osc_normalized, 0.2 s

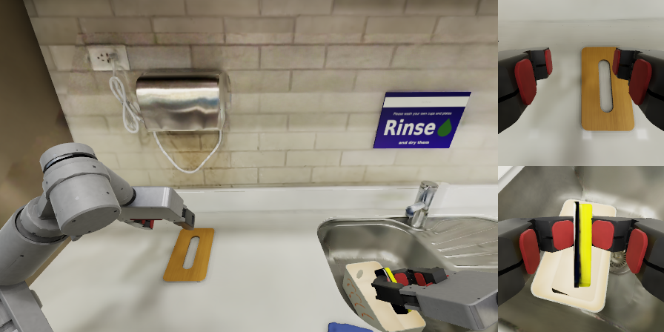R 602 -408 -28, 69 27 -67, 34 -94 -2, 2. L 710 240 112, 64 -1 -77, -6 -100 -4, 106. Base. Camera 124 -1 596, 90 -1 -44, -2 -100 -1

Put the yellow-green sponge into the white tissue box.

[-0.015, 0.012, 0.010, -0.015, -0.022, 0.054, 1.00, 0.000, 0.000, 0.000, 0.000, 0.000, 0.000, -1.00, 0.000, 0.000, 0.000]
